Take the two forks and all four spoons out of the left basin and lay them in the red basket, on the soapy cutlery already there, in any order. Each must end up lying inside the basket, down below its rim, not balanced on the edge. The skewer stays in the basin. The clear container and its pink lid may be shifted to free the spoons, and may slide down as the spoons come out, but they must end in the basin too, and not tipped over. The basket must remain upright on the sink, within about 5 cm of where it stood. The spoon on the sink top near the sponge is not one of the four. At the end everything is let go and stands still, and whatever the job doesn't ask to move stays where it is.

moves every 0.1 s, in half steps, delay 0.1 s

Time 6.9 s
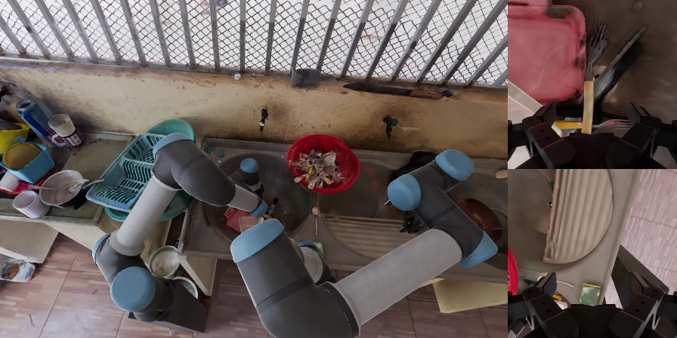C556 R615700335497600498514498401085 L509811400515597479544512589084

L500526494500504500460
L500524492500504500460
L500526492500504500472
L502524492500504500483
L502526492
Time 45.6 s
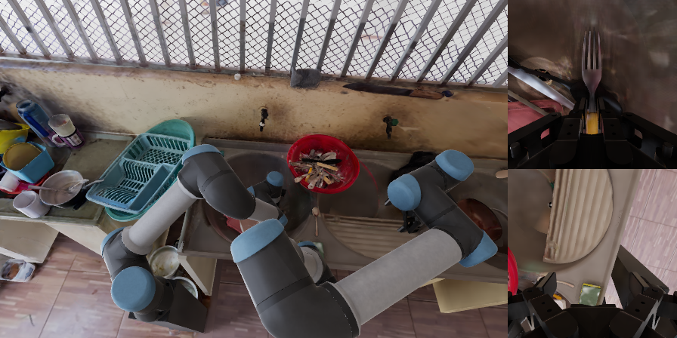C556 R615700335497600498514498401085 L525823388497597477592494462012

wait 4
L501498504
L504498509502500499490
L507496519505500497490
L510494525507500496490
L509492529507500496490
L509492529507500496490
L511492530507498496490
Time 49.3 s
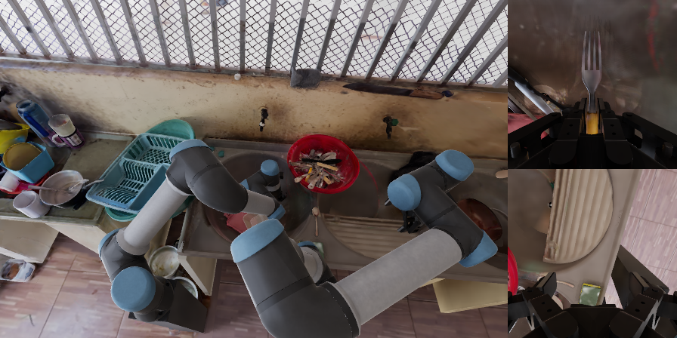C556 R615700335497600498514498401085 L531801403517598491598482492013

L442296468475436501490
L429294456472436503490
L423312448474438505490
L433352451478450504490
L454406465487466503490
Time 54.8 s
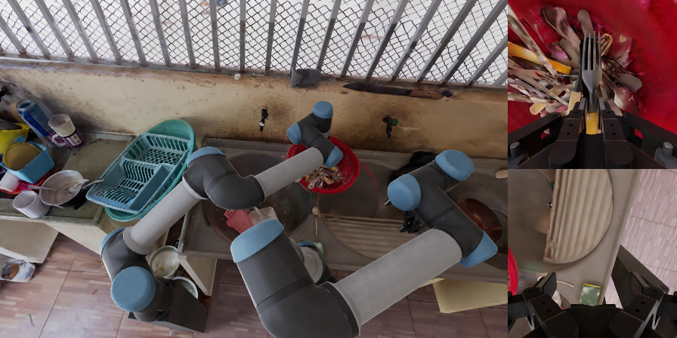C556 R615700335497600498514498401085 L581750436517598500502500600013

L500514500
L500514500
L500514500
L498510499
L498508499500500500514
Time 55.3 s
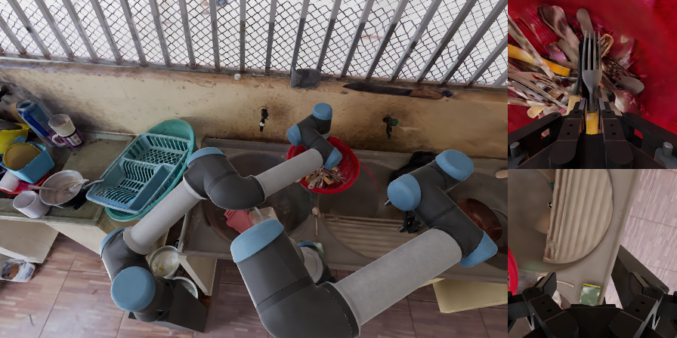C556 R615700335497600498514498401085 L581752436517598500502500600013

L498506499500500500514
L500502500500500500514
L500498500500500500506
L500490500
L500486500
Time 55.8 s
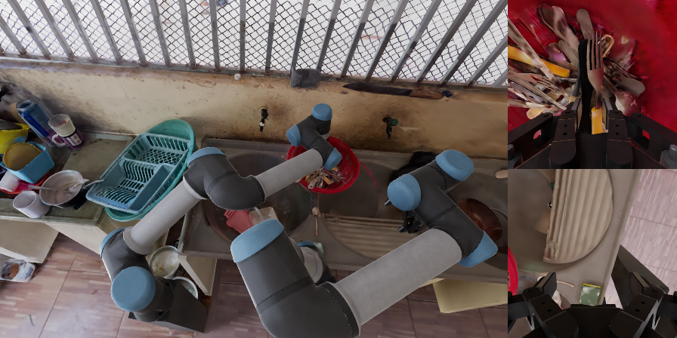C556 R615700335497600498514498401085 L581752436517598499502500600026

L500474500
L500466500
L500468500
L502480501
L502490501
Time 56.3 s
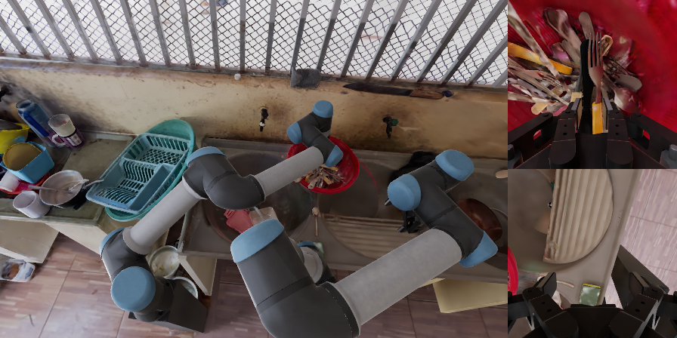C556 R615700335497600498514498401085 L580748436517599499502500600026

L502492501
L500494500
L502494501
L502496501
hold
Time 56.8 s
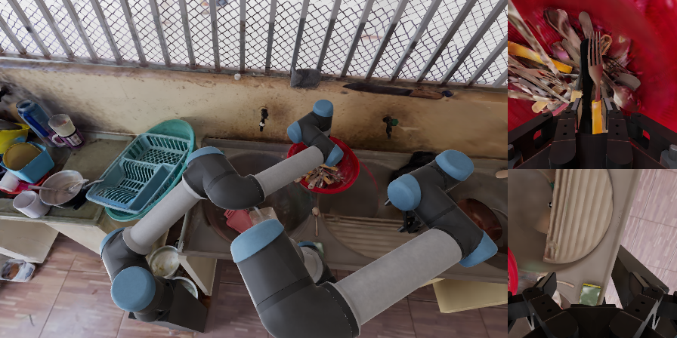C556 R615700335497600498514498401085 L581747436517598500502500600026

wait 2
L499498498
L493490494504502501500
L488478491508504502500
L481464485512508501500
L473452478516510502500
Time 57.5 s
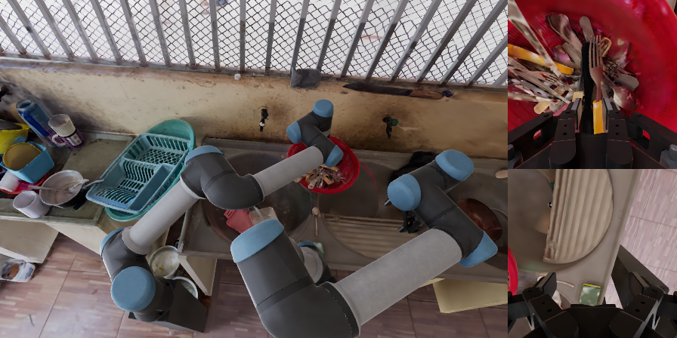C556 R615700335497600498514498401085 L579744435516599503504496600026

L462442471520510501500
L452436464522510502500
L439434458524512502500
L426434451526514503500
L415436448526514503500
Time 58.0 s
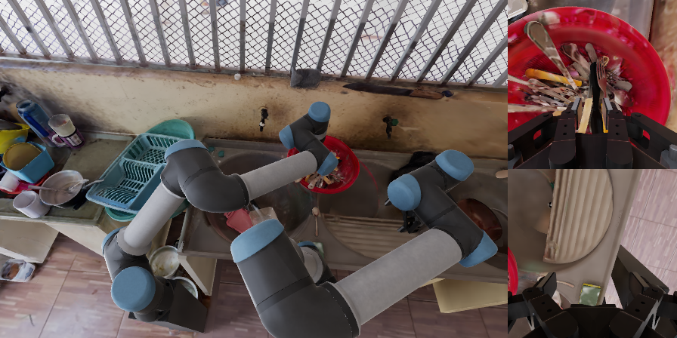C556 R615700335497600498514498401085 L566731427515597519513479597026

L406440443526512503500
L395444443528512505500
L390450441528512505500
L383460441526512505500
L385468444524510502500
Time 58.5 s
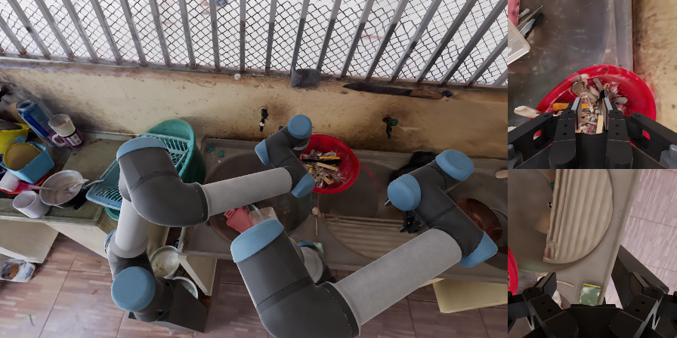C556 R615700335497600498514498401085 L542719415514592537523460589026

L386476446522508502500
L395484453522506502500
L406490458518506503500
L422494466514506502500
L441496474510504503500
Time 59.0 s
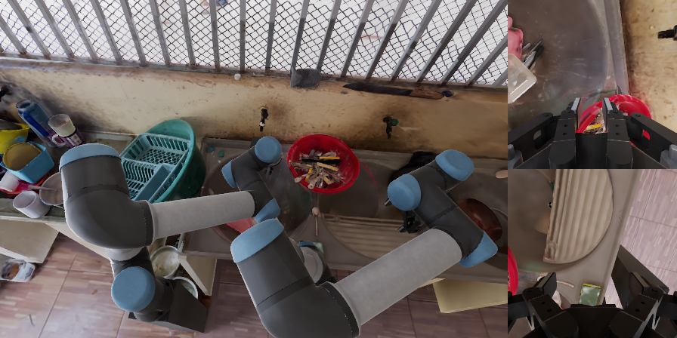C556 R615700335497600498514498401085 L519715405515585550528447580026

L465498484506502502500
L486500492
hold
hold
hold
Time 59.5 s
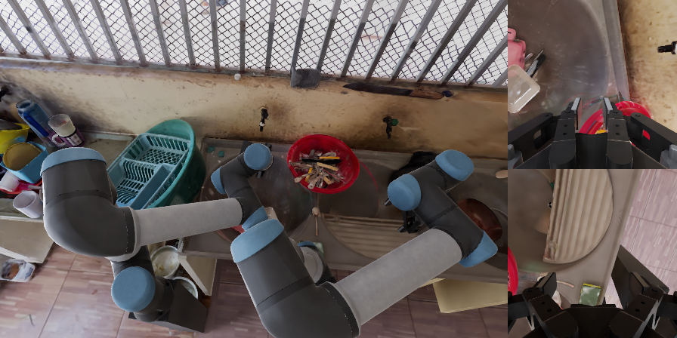C556 R615700335497600498514498401085 L514715403515584552529446579026

hold
L504512501499504502500
L512548508492510508500
L524600519481520518500
L530654527468528525500
L528698533462536527500
L519732530454540523500
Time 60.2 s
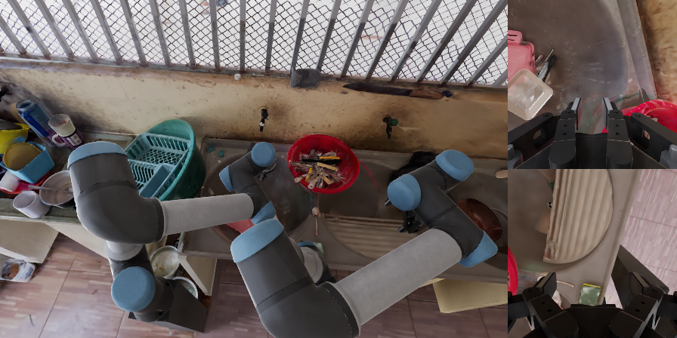C556 R615700335497600498514498401085 L519739406511593536548464580026

L505752526452542518500
L491760516449542513500
L477752508448540507500
L468732497452534499500
L463700492458526495500
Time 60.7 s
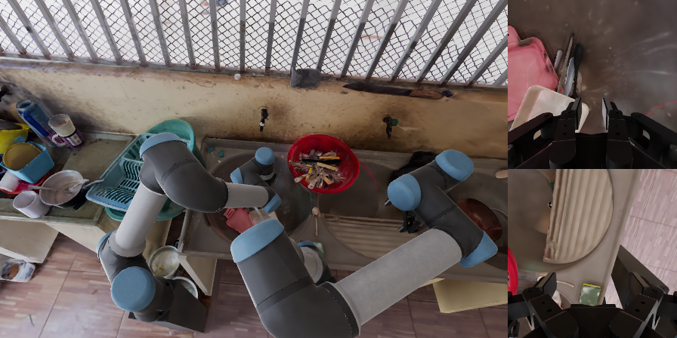C556 R615700335497600498514498401085 L517796409507600494574498567026

L468654489469520494500
L477596492481512495500
L489544495492506498500
L496514499
L499504502
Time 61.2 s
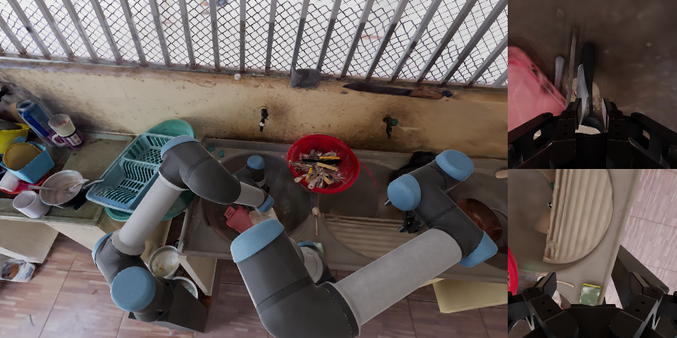C556 R615700335497600498514498401085 L513816407509597479581505559026

L499504502
L499504502
L498504501
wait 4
L501510496500496500492
L502520494500494500492
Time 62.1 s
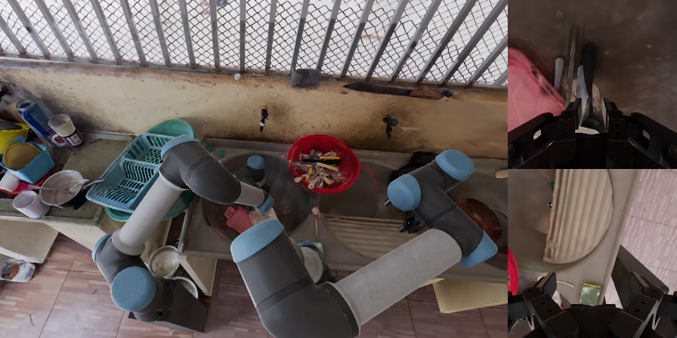C556 R615700335497600498514498401085 L512817408509597479580505559026

L500530492500492500492
L499530489500494500500
L499530489
L501530488498496499500
L503526490
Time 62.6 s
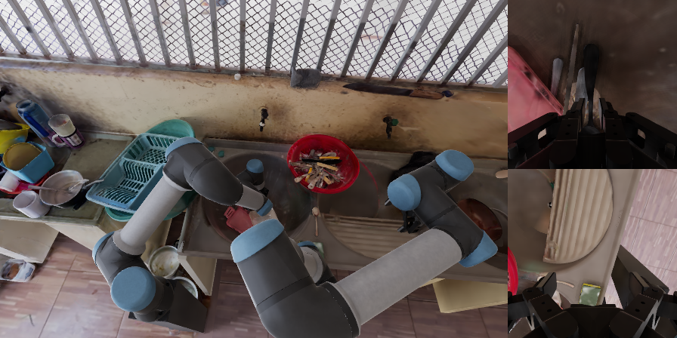C556 R615700335497600498514498401085 L512823406510597479577505563018

L504518493
L504510495
L503508497
L503504497500500500482
L503502497500500500482
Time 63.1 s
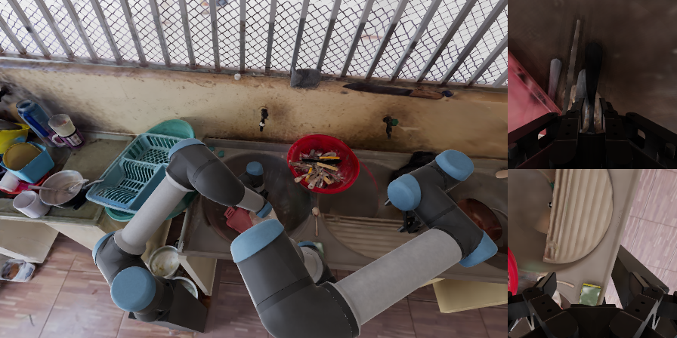C556 R615700335497600498514498401085 L512826405511597479577505564017

L503500497500500500482
L502500499500502500491
L502500499500502500491
L502500499500500500491
hold
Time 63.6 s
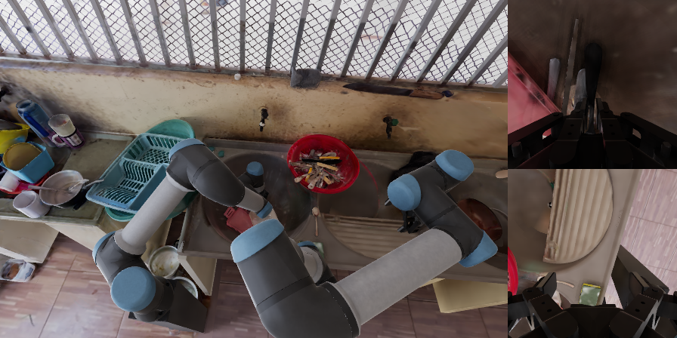C556 R615700335497600498514498401085 L513826405511597479577505563009

hold
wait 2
L502498501
L507496504501496498491
L514492510503490497491
L521488516504486493491
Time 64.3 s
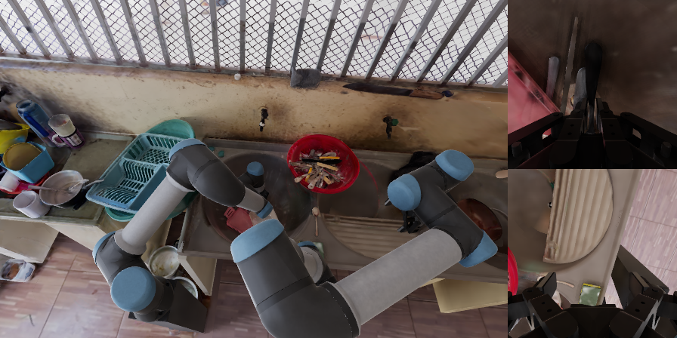C556 R615700335497600498514498401085 L514826406512597480576504565010

L515490514504490495491
L513490514506490493491
L512490518508488492491
L510490515508490492491
L508490517509490490491
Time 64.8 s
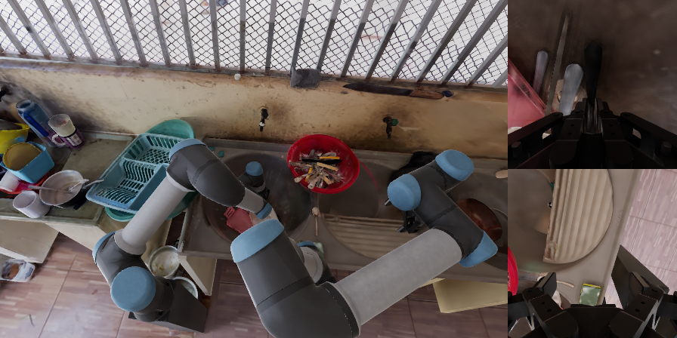C556 R615700335497600498514498401085 L517824409519597486569497572010

L506492516511488489491
L507486521512484487491
L507482521511484491491
L505476518505486495491
L505472518503488497491
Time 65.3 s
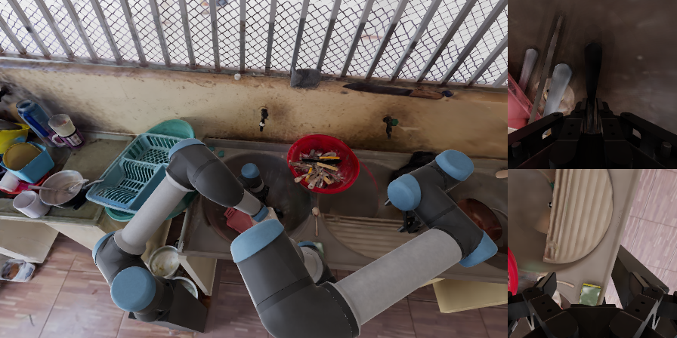C556 R615700335497600498514498401085 L519822412527596495561487578010

L505468518501488498491
L507468521501488498491
L504476516502492501491
L503484511
L500490506
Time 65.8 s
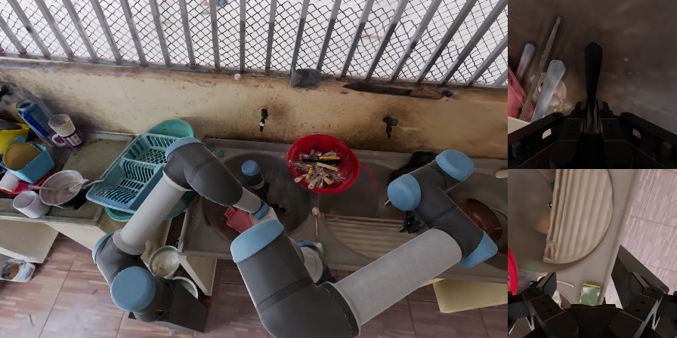C556 R615700335497600498514498401085 L519818415527596497556487582010

L503492505
L503492505
L503492505
L501494504
L499496502
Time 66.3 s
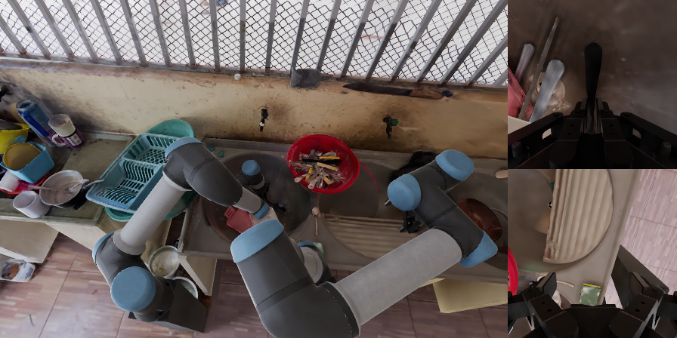C556 R615700335497600498514498401085 L520817415527596498556486582010

hold
hold
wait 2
L502488501
L509458498501502502491
L517412492503504505491
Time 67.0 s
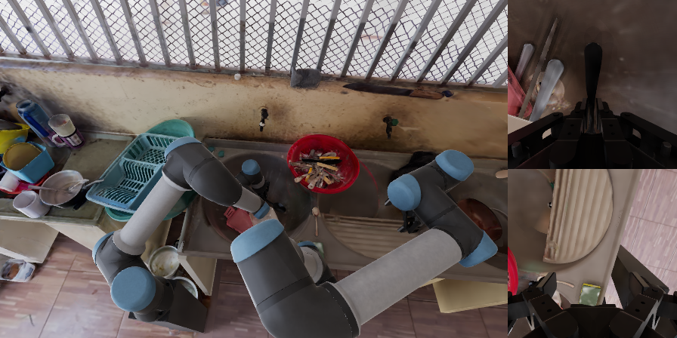C556 R615700335497600498514498401085 L520814415527596498556486582010

L523364484506506508491
L522326471508506508491
L513296458511508511491
L499280442511508513491
L482270429513510514491
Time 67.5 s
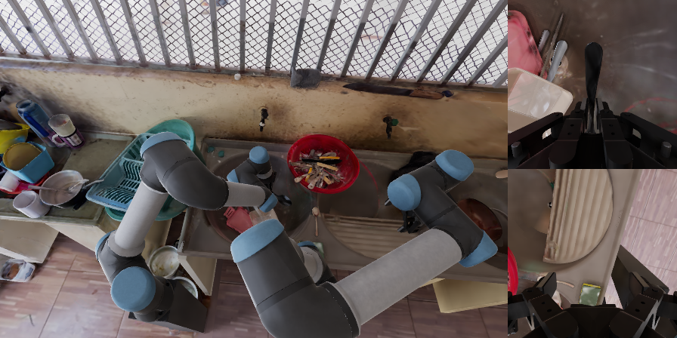C556 R615700335497600498514498401085 L523775409519598503561485578010

L462274417513510512491
L444284410513510512491
L430306408513510512491
L420330412511510511491
L416358419512508509491
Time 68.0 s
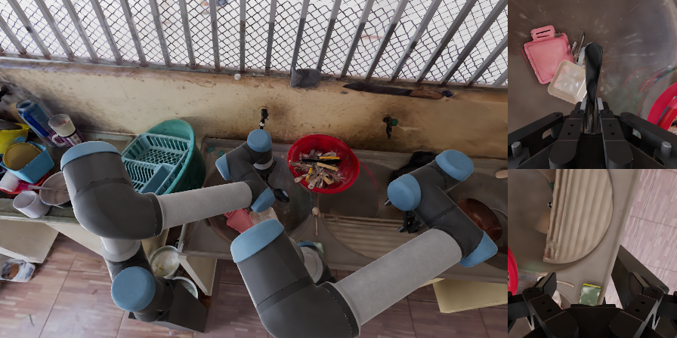C556 R615700335497600498514498401085 L511727389511599513569483571010

L421388433511506507491
L438422448509506506491
L459456468503504505491
L483484485
L495500495
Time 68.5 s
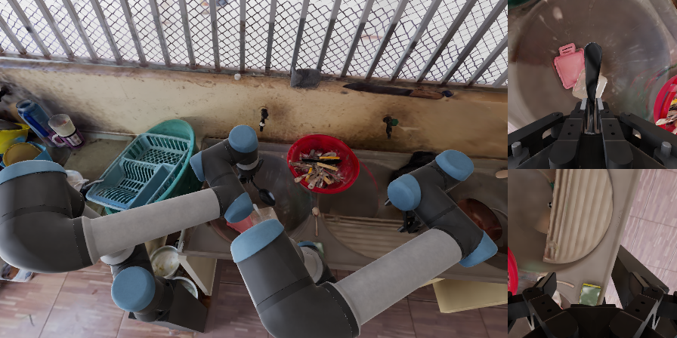C556 R615700335497600498514498401085 L498709379507598517572483568010

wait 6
L507502504500498500491
L527498514499494498491
L556494530497486495491
L585490546493480494491
L609492563492472492491
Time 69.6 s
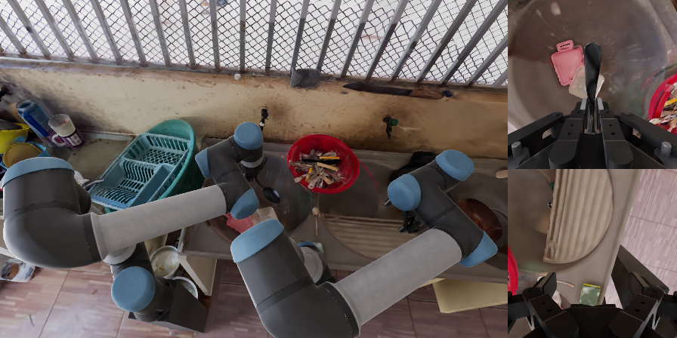C556 R615700335497600498514498401085 L506709383508598516566483573010

L628500578490468491491
L641512590489464489491
L647526598488462491491
L650542603486458490491
L645558606486456490491
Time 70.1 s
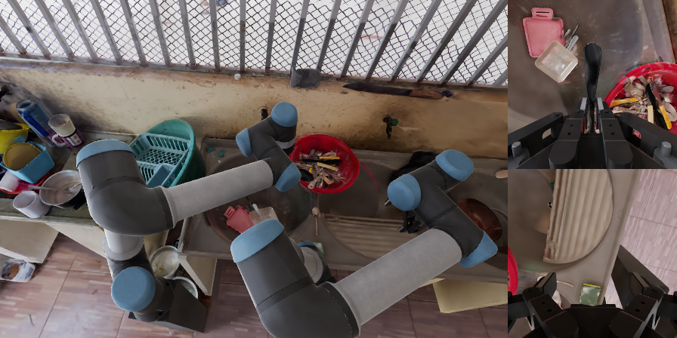C556 R615700335497600498514498401085 L538712403512599510542486590010

L637574608484456489491
L624584602486460490491
L609594596486462492491
L591592585488464492491
L573590574489468495491
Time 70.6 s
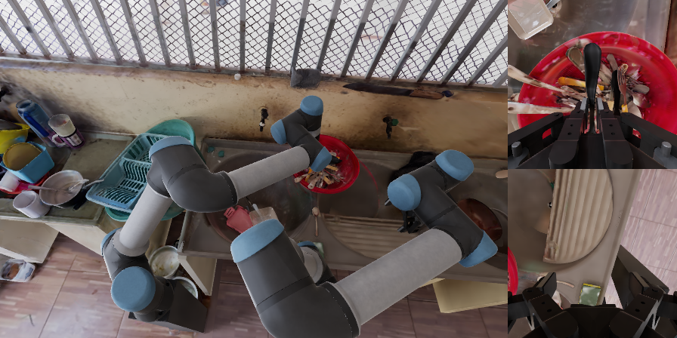C556 R615700335497600498514498401085 L566731425517599503511495599010

L556578561491474495491
L537562545493480496491
L521540529495488496491
L507518512498494499491
L500504506
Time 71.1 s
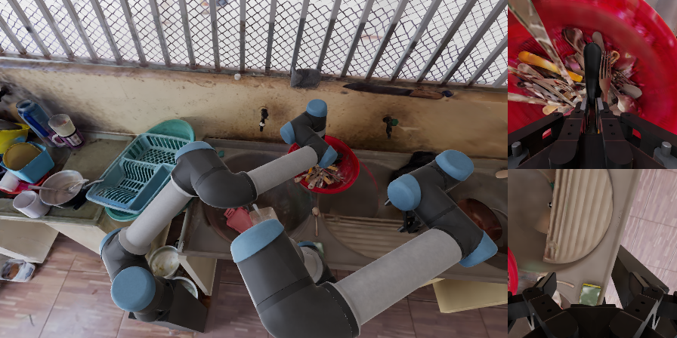C556 R615700335497600498514498401085 L574743433519598500497500600010

L499500504
hold
hold
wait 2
L499512502
L500522500
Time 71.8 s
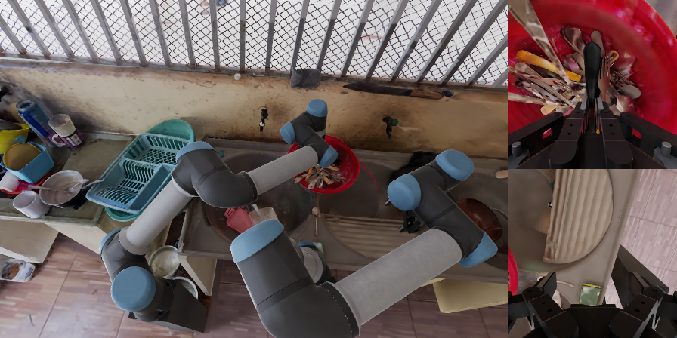C556 R615700335497600498514498401085 L574744434519598501497500600010

L500520500
L498520499
L498520499
L498524499
L500522500
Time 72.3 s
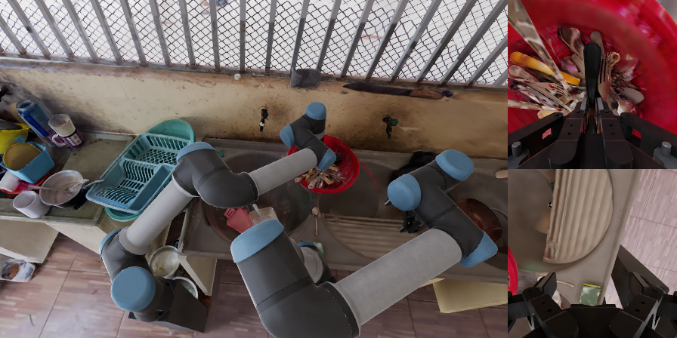C556 R615700335497600498514498401085 L574748434519598501497500600010

L498520499
L498514499
L498512499
L498512499
L498510499
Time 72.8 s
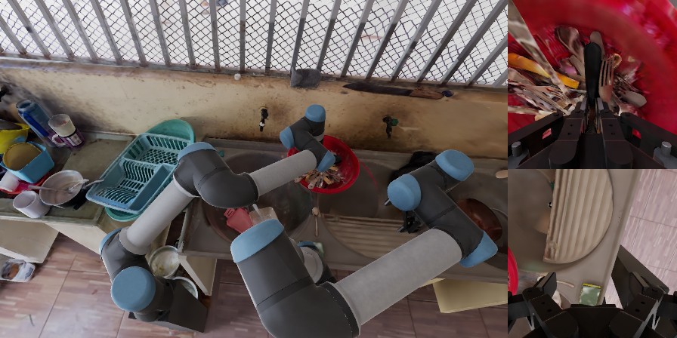C556 R615700335497600498514498401085 L575750434519598501497500600010

L498508499
L498506499500500500521
L498504499500500500521
L498502499500500500521
L500498500500500500511
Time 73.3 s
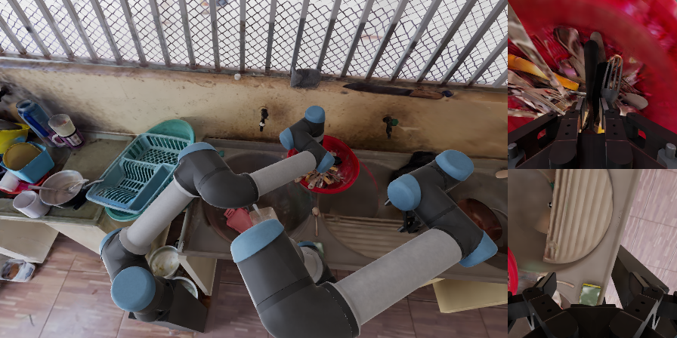C556 R615700335497600498514498401085 L574752434519598501497500600030

L500490500
L500482500
L500472500
L499466502
L499468502
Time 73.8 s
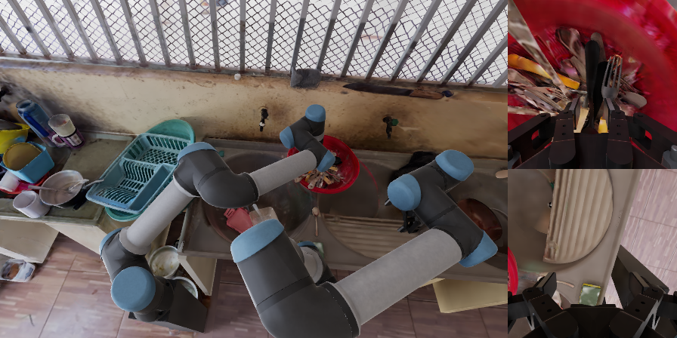C556 R615700335497600498514498401085 L574749434519598501497500600030

L502480501
L502488501
L502490501
L502490501
L502490501
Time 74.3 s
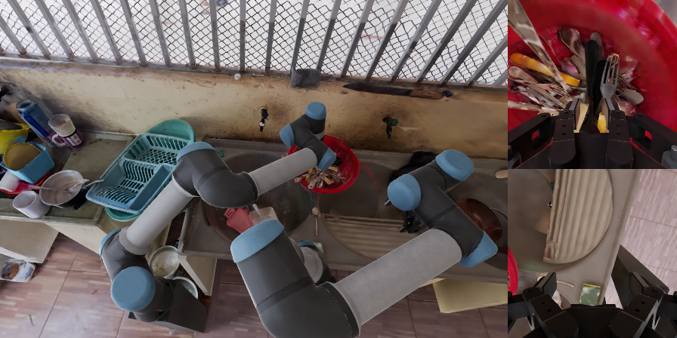C556 R615700335497600498514498401085 L574747434519598501497500600030

L502494501
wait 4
L499496498
L494484492504504499500
L485470486509508498500
L477456477515512498500
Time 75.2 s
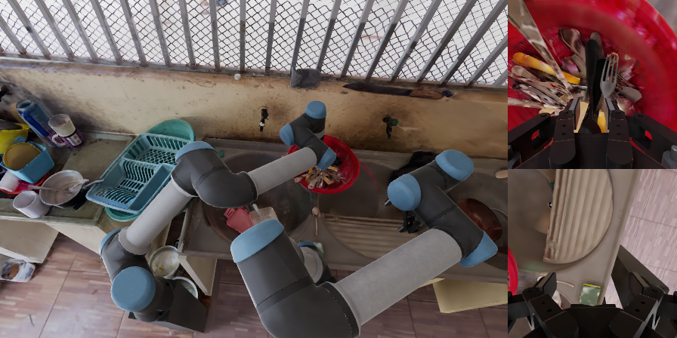C556 R615700335497600498514498401085 L573744433520598503499497600030

L467446468519514497500
L455438459524516496500
L443434451526516497500
L430432444528518497500
L417432438528518497500
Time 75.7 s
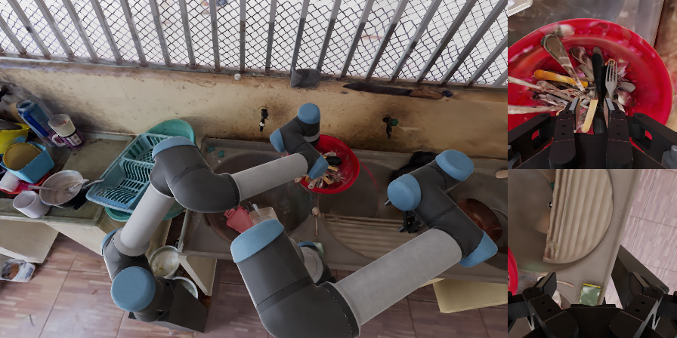C556 R615700335497600498514498401085 L563729424524595518510479597030

L404438433530520496500
L394444432530518496500
L388454430532516498500
L385462434530514498500
L385472435528514497500
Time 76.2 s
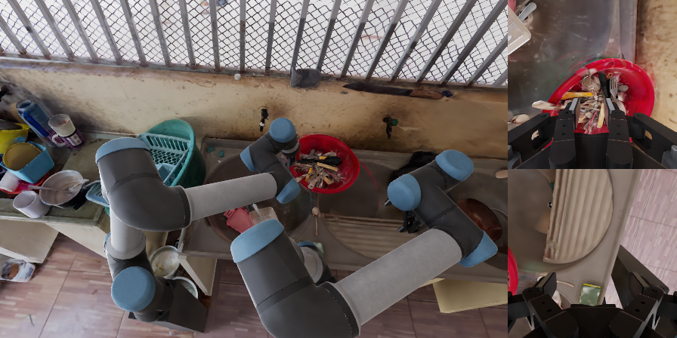C556 R615700335497600498514498401085 L539716409530588537522456587030

L392480441523512498500
L400488448521510499500
L416494458518508501500
L434500468515506500500
L460504481508504500500
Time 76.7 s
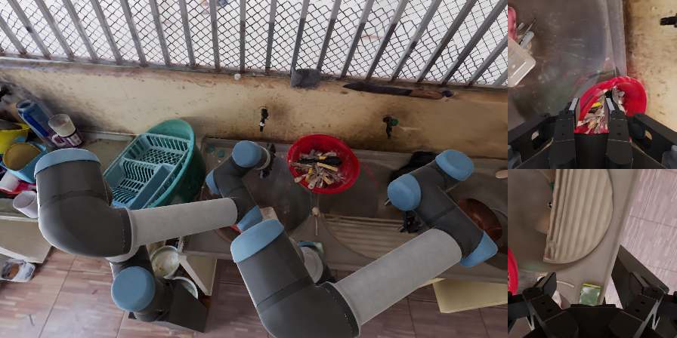C556 R615700335497600498514498401085 L518712398535580548528442577030

L482504491
L497506497
L499506498
L498506499
L498506499
L498506499
L500506500
L500504500
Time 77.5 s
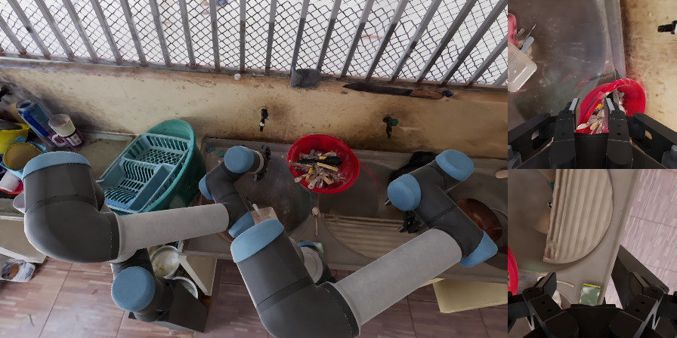C556 R615700335497600498514498401085 L515712397535580549528441576030

hold
hold
hold
L503510503499502502500
L512536509495508509500
L521574520491516518500
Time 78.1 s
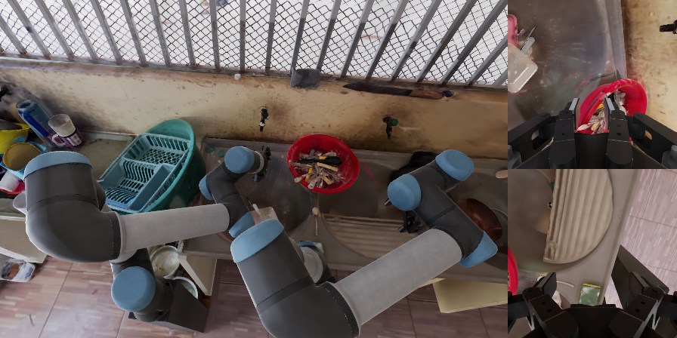C556 R615700335497600498514498401085 L516714397535581548530442576030

L530614533486524527500
L530650541481532532500
L527680545475538532500
L519706545471544531500
L507724541467544528500
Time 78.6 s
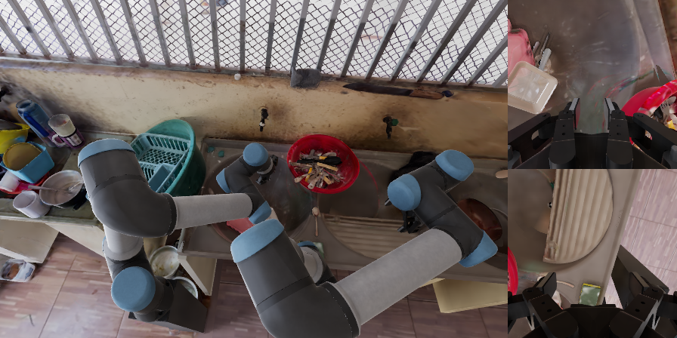C556 R615700335497600498514498401085 L522749406523594526561465571030

L491736535465544524500
L477734525462542519500
L467724514463540513500
L463700507465534507500
L463668500470526502500
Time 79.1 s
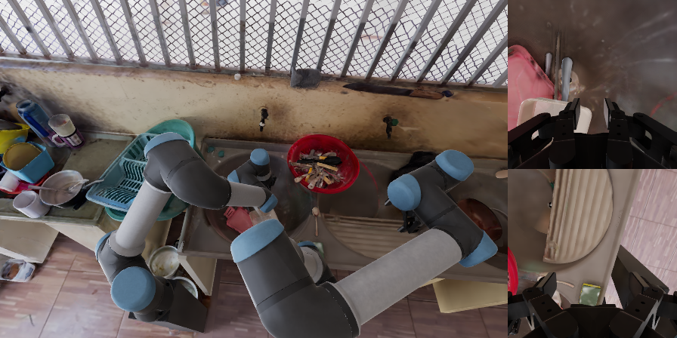C556 R615700335497600498514498401085 L517801410513599492585493553030

L468628497477520500500
L478582496486512498500
L490536499494506498500
L498508501
hold
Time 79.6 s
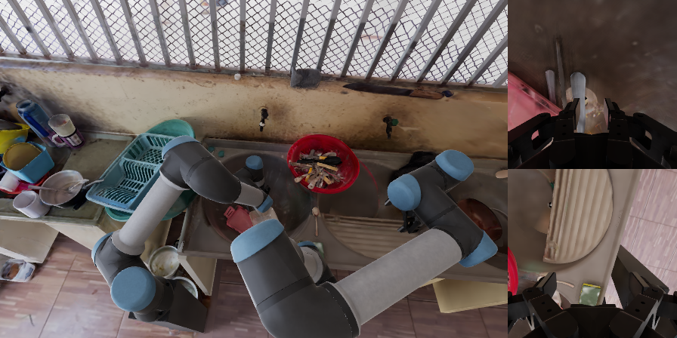C556 R615700335497600498514498401085 L512818410512597480589498545030

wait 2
L501508498
L501516496499502502500
L501522496
L503522497499504502500
L504524495
L504524495499504502500
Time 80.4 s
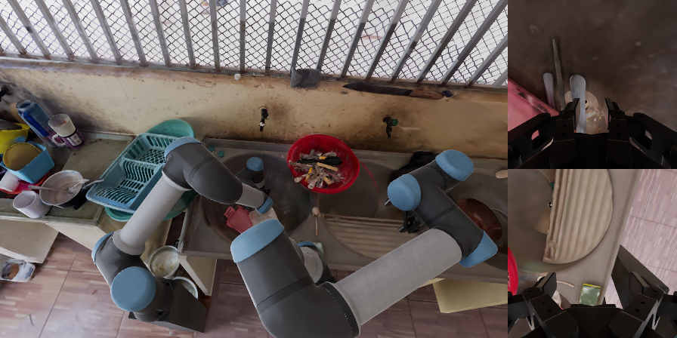C556 R615700335497600498514498401085 L513822409511597480590499543030

L502520494
L501516496
L497510495
L493506494
L489504493
